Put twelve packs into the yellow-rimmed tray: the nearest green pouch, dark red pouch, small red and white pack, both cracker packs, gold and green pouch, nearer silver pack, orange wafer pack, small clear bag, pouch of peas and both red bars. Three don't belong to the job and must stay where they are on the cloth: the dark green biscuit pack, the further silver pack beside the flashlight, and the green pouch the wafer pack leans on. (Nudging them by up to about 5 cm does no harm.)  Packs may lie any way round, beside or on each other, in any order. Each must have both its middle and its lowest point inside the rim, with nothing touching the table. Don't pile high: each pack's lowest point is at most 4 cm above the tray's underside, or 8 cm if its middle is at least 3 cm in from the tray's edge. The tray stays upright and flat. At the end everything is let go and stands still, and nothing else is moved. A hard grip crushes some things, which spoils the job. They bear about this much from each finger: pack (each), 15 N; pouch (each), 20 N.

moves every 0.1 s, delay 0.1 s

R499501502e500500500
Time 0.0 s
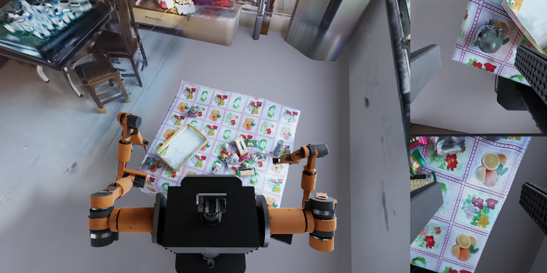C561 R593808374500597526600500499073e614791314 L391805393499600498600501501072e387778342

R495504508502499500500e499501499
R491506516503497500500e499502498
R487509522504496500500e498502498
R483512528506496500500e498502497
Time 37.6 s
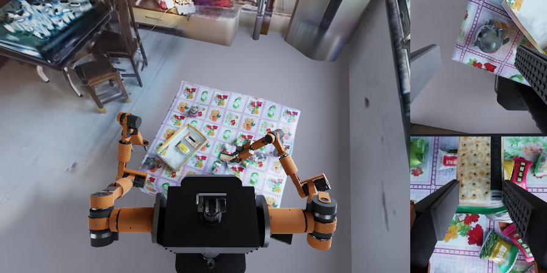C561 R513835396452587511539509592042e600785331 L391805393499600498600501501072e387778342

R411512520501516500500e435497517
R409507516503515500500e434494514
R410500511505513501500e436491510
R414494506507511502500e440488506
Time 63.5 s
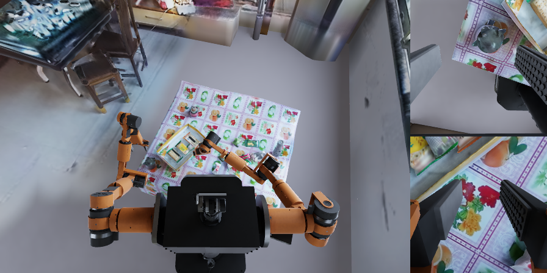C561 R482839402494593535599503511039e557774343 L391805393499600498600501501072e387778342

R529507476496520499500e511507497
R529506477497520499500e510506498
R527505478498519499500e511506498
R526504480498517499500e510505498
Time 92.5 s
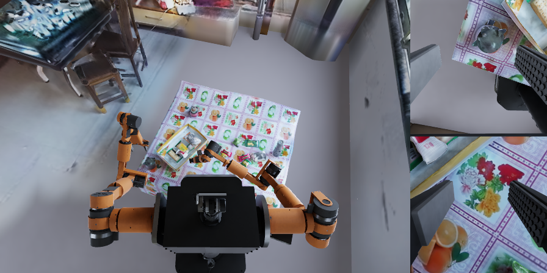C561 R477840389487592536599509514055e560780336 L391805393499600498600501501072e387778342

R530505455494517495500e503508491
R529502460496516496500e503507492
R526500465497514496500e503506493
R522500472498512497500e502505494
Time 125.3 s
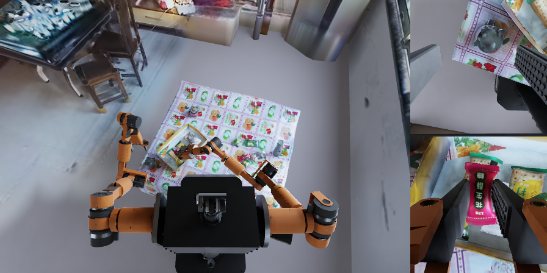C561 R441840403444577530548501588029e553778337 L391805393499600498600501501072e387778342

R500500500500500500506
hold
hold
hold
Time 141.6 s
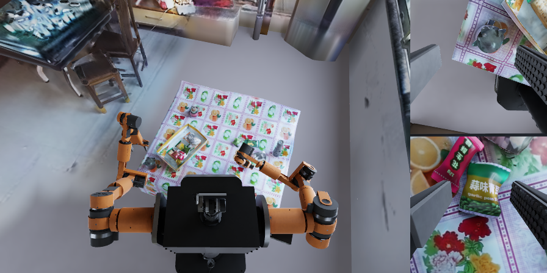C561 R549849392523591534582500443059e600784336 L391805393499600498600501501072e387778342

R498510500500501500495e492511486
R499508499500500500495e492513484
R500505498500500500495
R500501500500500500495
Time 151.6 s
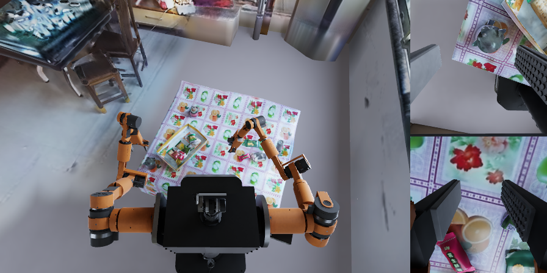C561 R531844413475597502499498600042e592775346 L391805393499600498600501501072e387778342

R534499484497483502500e524502495
R531498485498485502500e522501495
R527498486498487502500e520501495
R524498487499488502500e517501495
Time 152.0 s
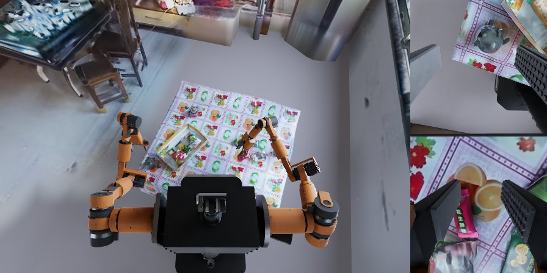C561 R542844407473596494479500598042e600776345 L391805393499600498600501501072e387778342

R520497489499490502500e515501495
R516498491499492502500e512500497
R511498494500494502500e508500498
R506499496500497501500e505500498
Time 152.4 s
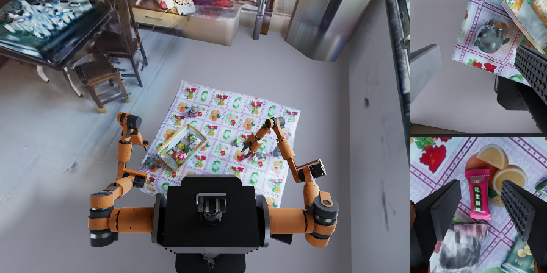C561 R548843403471595490466500594042e605776343 L391805393499600498600501501072e387778342

R502500499e501500500
hold
hold
hold
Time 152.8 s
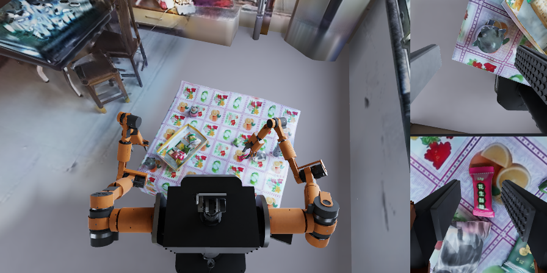C561 R549843403471595490465500594042e605776343 L391805393499600498600501501072e387778342

hold
R500507501500499500500e498500501
R500520502500496500500e494500501
R501522502500496500500e493500502
R500511501e496500501
R500502501
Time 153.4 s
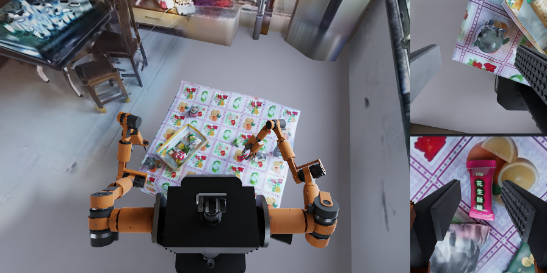C561 R549849404471595488462500592042e604776343 L391805393499600498600501501072e387778342

hold
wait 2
R500504500500500500495
R500508500499500499495
R499509500499500499495
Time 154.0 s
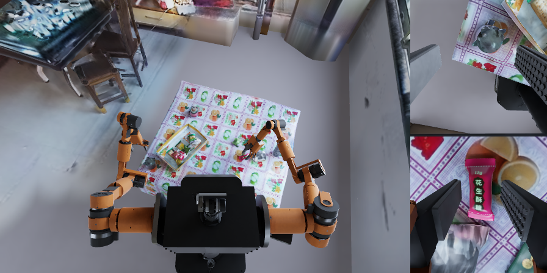C561 R549851403472595487462501592037e604776343 L391805393499600498600501501072e387778342

R499507500500500500495
R500503500501500500495
R500501500500500500495
R500501500500500500495
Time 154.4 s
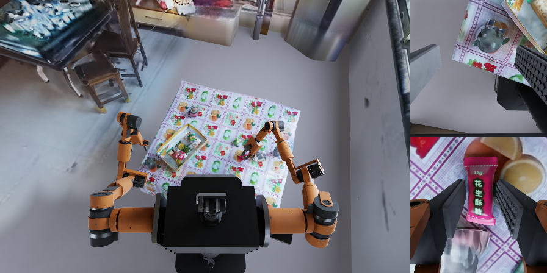C561 R549853404472595488462500592031e603777343 L391805393499600498600501501072e387778342

R500500501500500500495
R500500500500500500495
hold
hold
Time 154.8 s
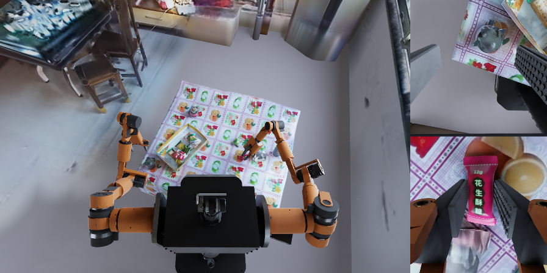C561 R549853404472595488462500592026e603777343 L391805393499600498600501501072e387778342

hold
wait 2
R500500500500500500495
R500500500500500500495
R500500500500500500495
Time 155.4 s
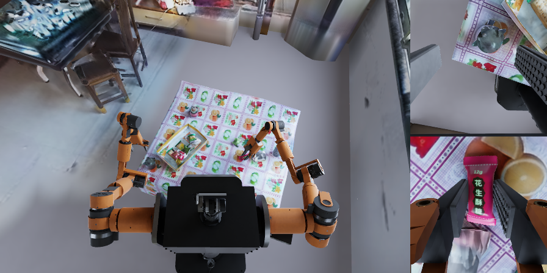C561 R549853404472595488462500592025e603777343 L391805393499600498600501501072e387778342

R500500500500500500508
hold
R500494500
R500488500
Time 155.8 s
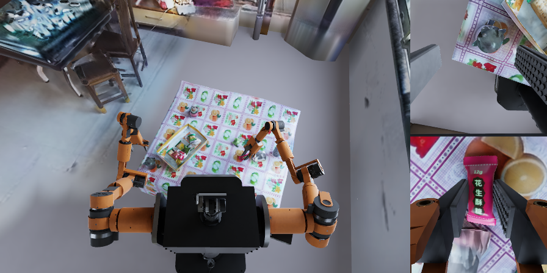C561 R549852403472595488461501592025e603776343 L391805393499600498600501501072e387778342

R500490500
R500490501
R500487501
R500485501
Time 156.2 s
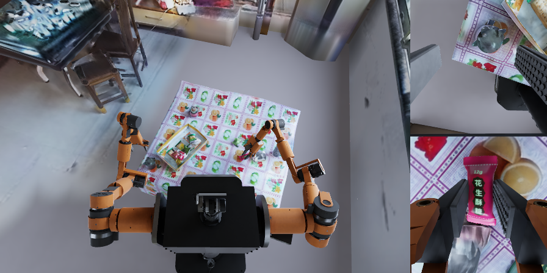C561 R549847403472595488461501592025e604776344 L391805393499600498600501501072e387778342

R500485500
R500491500
R500491500
R500487500e496500501
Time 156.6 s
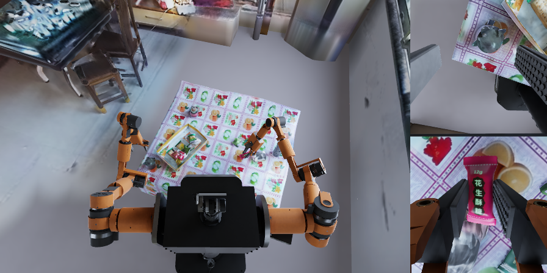C561 R549843403472595488461501592025e604775344 L391805393499600498600501501072e387778342

R500489501e495501500
R499496500
hold
hold
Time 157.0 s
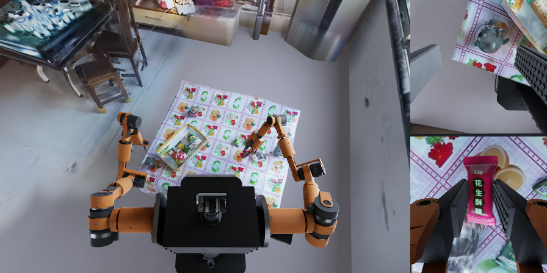C561 R549839404472595488462500592025e603775345 L391805393499600498600501501072e387778342

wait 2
R499501501e499500500
R494501502500502500500e496500501
R487502505501505499500e493500501
R481503508501508498500e489500502
R475504509501510498500e484500503
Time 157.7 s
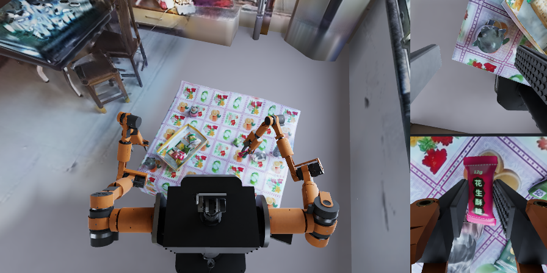C561 R544841405472596490469501595025e600775345 L391805393499600498600501501072e387778342

R469504511502512499500e481501503
R464503512502514499500e479500503
R460503512502515499500e476499504
R455501513503516500500e474499503
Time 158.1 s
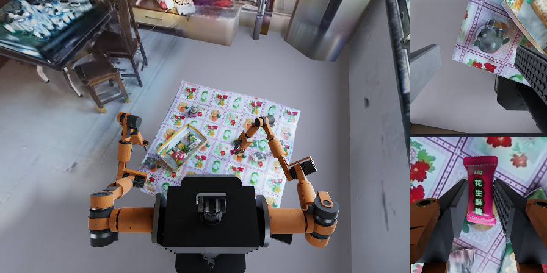C561 R530842410473596499490499599025e591775347 L391805393499600498600501501072e387778342

R452500513503517501500e473499502
R449498512504517502500e471498502
R447496511504517503500e471498501
R445494510504517504500e470497501
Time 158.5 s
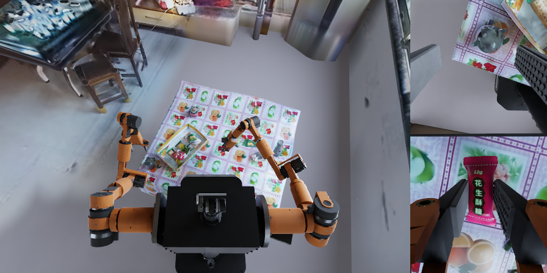C561 R506841416471595512521494598025e578774347 L391805393499600498600501501072e387778342

R444491509504517505500e469496500
R444489506504516506500e470496499
R444488504504516507500e471495498
R445486502503515508500e472495497
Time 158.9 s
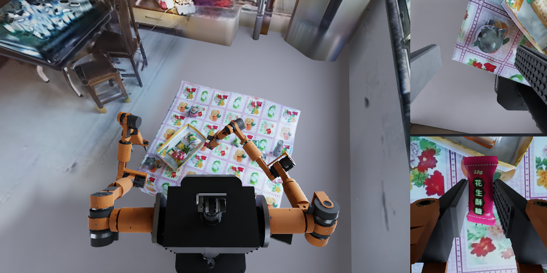C561 R483837419468591525547492588025e567773347 L391805393499600498600501501072e387778342

R448485501503513508500e473495497
R451485499503512508500e476495497
R455485498502510508500e479495496
R460485497502508508500e481496496
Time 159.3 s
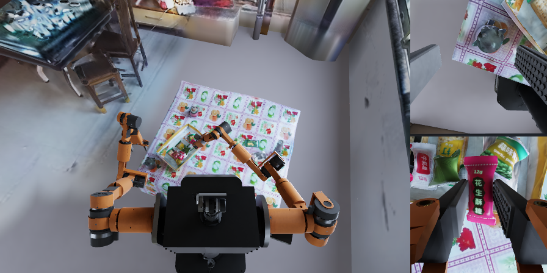C561 R465831419463587533561496579025e558771346 L391805393499600498600501501072e387778342

R466486497502507507500e485497496
R473489496501506506500e487497497
R480492497501504504500e491497498
R489496498500502502500e495498499
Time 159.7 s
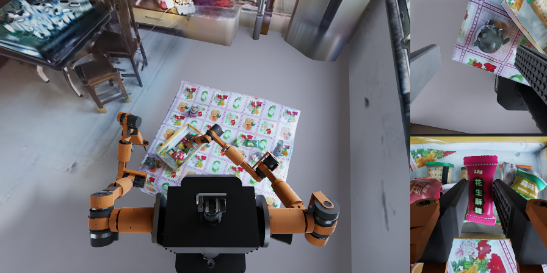C561 R453827418459582539568500573025e552770344 L391805393499600498600501501072e387778342

R496498500e498499500
hold
hold
hold
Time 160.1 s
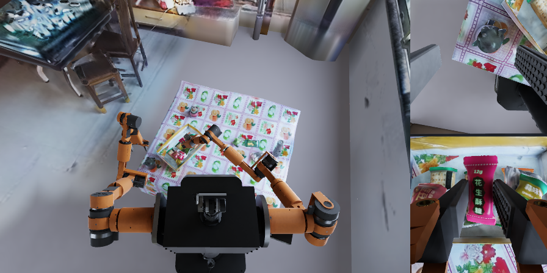C561 R453827418459582539569500573025e551770344 L391805393499600498600501501072e387778342

hold
R500506500
R500512500
R500514500
R500515500
R500513500
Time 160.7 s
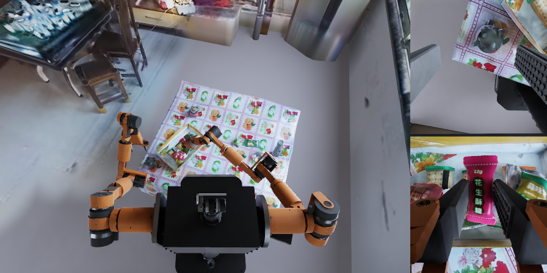C561 R453832419459582539569500572025e551770343 L391805393499600498600501501072e387778342

R499509500
R499507500
R500504499501500500514
R500502499501500500509
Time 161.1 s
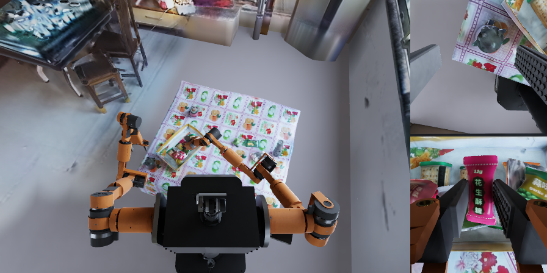C561 R452834419459582539569500573028e551771343 L391805393499600498600501501072e387778342

R500501500500500500506
hold
hold
hold
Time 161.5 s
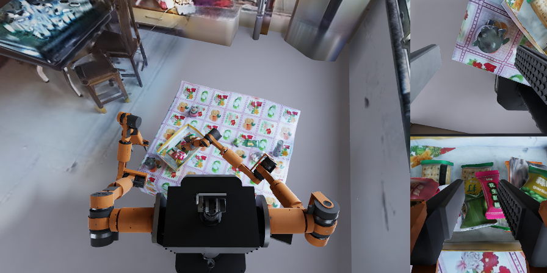C561 R452834418459582540569500573034e551771342 L391805393499600498600501501072e387778342

R500494500
R500488500
R500488500
R500488500500500500538
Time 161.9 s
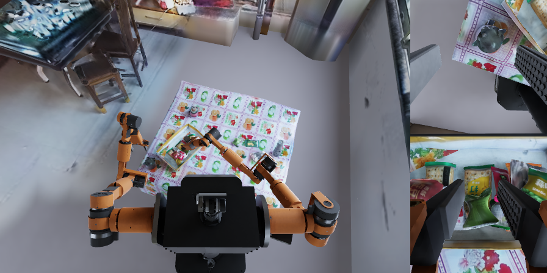C561 R452831418458582539568500573034e551771343 L391805393499600498600501501072e387778342

R500487500500500500538
R500486500500500500528
R500485501500500500509
R500487501
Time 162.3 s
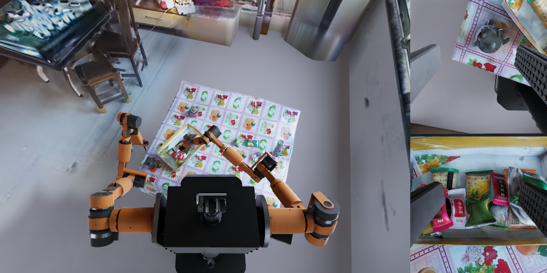C561 R452826418459582539568500573072e551769344 L391805393499600498600501501072e387778342

R500487500
R500486500
R500488500
R500494500
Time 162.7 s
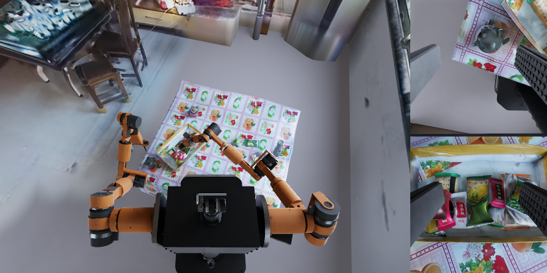C561 R452820418459582539568500573072e551768346 L391805393499600498600501501072e387778342

hold
hold
hold
hold
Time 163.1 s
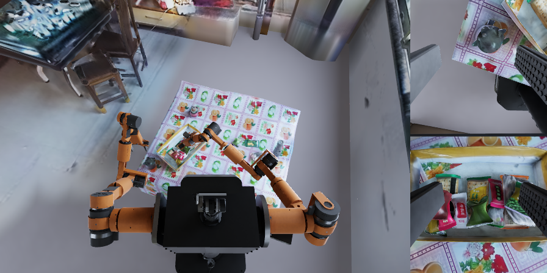C561 R452820418459582539568500573072e551768346 L391805393499600498600501501072e387778342

hold
hold
hold
hold
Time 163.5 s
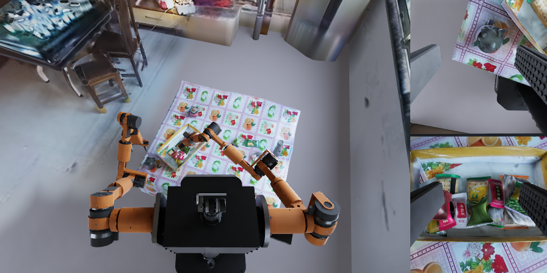C561 R452820418459582539568500573072e551768346 L391805393499600498600501501072e387778342

hold
hold
hold
hold
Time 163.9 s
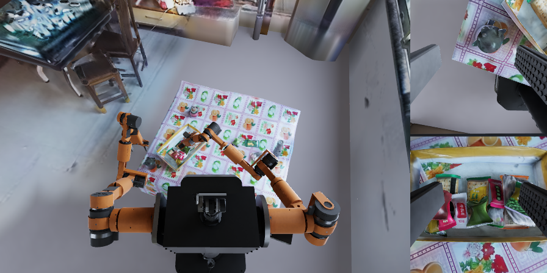C561 R452820418459582539568500573072e551768346 L391805393499600498600501501072e387778342

hold
hold
hold
hold
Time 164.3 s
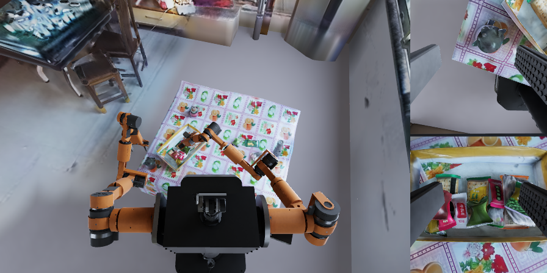C561 R452820418459582539568500573072e551768346 L391805393499600498600501501072e387778342

done
